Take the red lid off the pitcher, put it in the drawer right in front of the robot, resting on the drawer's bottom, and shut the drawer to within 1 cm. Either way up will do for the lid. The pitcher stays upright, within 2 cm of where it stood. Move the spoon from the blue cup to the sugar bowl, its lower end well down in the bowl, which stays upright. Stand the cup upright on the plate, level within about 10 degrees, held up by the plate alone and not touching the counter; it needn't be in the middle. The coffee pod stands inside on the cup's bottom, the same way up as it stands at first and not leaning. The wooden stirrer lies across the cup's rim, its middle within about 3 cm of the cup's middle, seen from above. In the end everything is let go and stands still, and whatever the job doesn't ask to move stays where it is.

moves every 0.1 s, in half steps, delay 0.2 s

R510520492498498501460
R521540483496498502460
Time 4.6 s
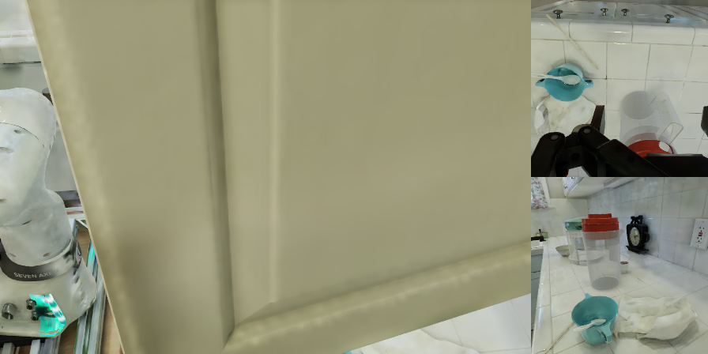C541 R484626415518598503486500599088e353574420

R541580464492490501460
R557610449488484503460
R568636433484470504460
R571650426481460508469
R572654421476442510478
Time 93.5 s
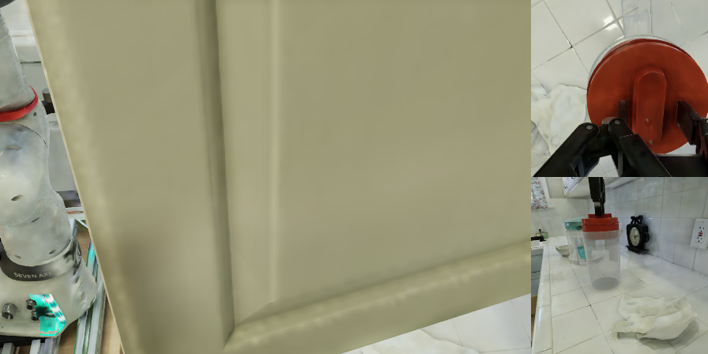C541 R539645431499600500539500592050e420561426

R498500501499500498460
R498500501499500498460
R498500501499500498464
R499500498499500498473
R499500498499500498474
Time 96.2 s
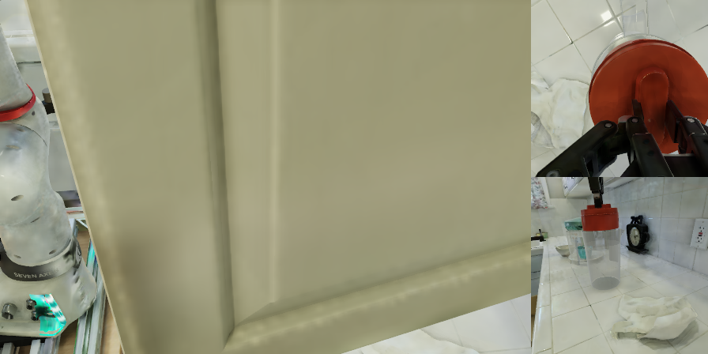C541 R538637431503600500539499592026e417560425

R500482500499500507490
R500488500499500507490
R500492500499500507490
R500492500499500507490
R500492500499502507490
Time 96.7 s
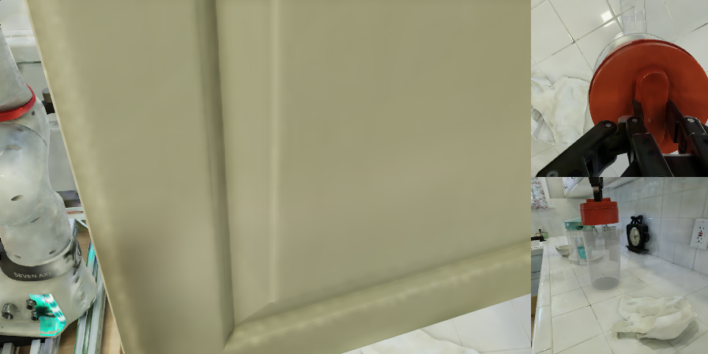C541 R538634431502600500539499592026e417560425

R504494500
R509498501
R509504501
R509506501
R504504500
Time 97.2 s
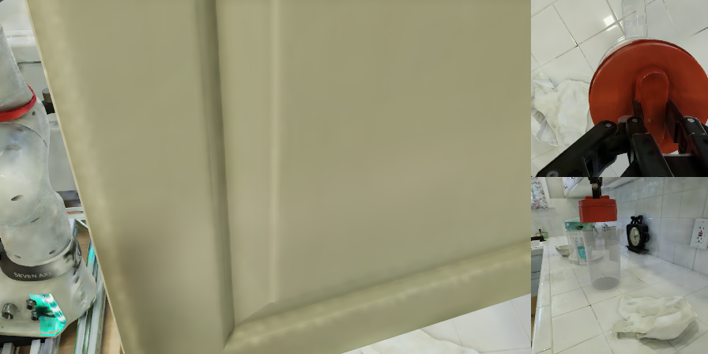C541 R538633431500600500539500592026e418561425

hold
hold
R497496499
R496498500
R496498500
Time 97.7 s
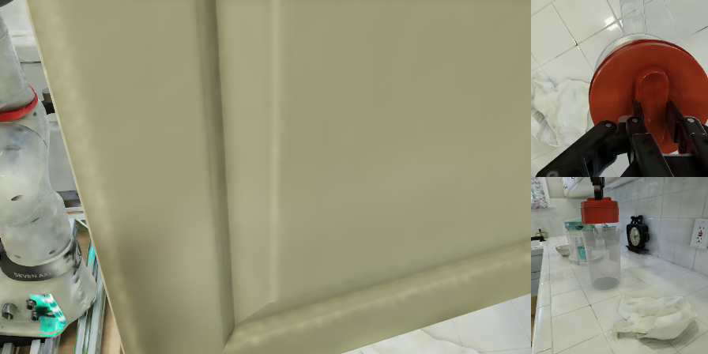C541 R539633431499600500540501592026e419561426

R496500500
R496500500
R496500500
R496500500
R483478505497498499490
R470456512495496498490
R424448535486494497490
R383448556479494496490
R343468577472494494490
R317488585469494493490
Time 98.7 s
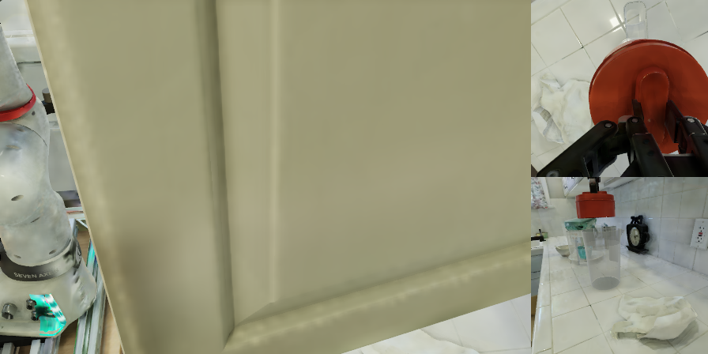C541 R533627434499600494538506592026e412560425

R305522579472492494490
R303548567474488495490
R314586548480482498490
R327612531484476498490
R347640517492470501490
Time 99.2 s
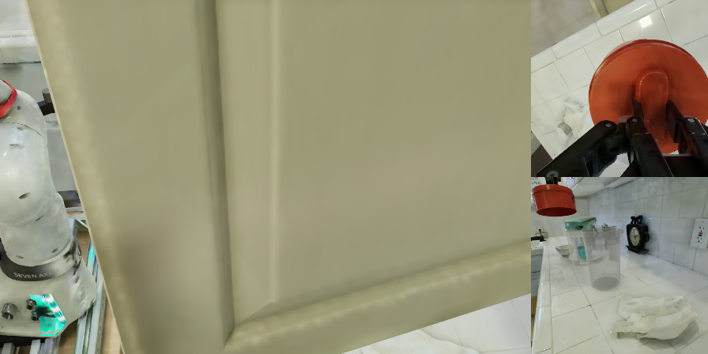C541 R497629452501597474532524592026e387561422

R366658509496466502490
R380672508502464504490
R387678509504460505490
R395678517507460508490
R397676523509460511490
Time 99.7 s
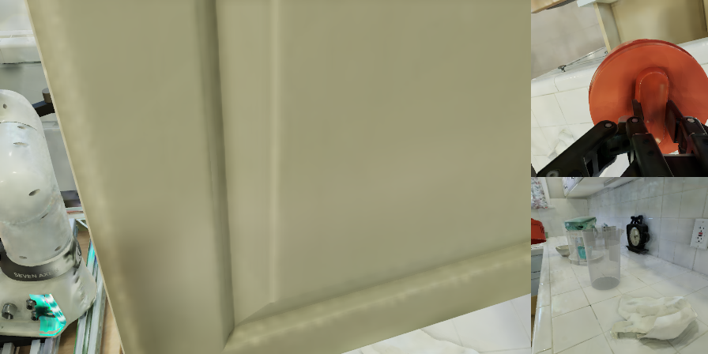C541 R475654454501595468516531594026e374564416

R410660528512466513490
R421646530510470515490
R443626530510476513490
R458614530507482512490
R479604528506486510490
